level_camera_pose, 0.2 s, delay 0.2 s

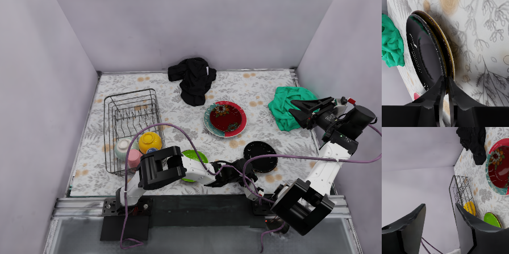R 351 652 466, -45 17 88, 13 98 -13, 42. L 232 928 344, 76 59 26, -48 79 -40, 5. Camera 960, -2 86 51, 100 3 0
R588663366455517588513598487042 L558732336576559526452579460005

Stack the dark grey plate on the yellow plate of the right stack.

L559731336577558526453579462000
